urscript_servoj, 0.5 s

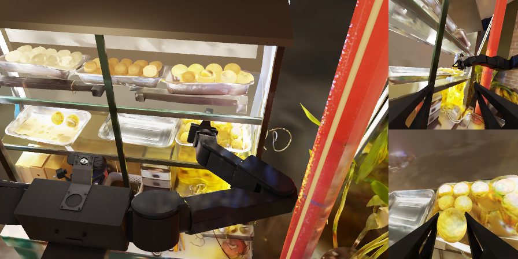R joints -65 59 73 -117 -97 -49 13, 518 -246 87, 87 21 -45, 10 -96 -24, 49. L joints 36 -55 -92 127 54 22 46, 290 84 62, 59 -69 42, -80 -57 19, 77. Camera -482 -360 1036, 72 10 -69, 13 -99 0
servoj([-1.1401, 1.0238, 1.2796, -2.0419, -1.6884, -0.8497, 0.2335]) # right
rq_move(129) # right
servoj([0.6201, -0.9565, -1.6030, 2.2187, 0.9417, 0.3779, 0.8110]) # left
rq_move(57) # left

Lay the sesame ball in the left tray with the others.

servoj([-0.9586, 1.1281, 1.1055, -1.9725, -2.0016, -0.3334, 0.1655]) # right
rq_move(135) # right
rq_move(55) # left
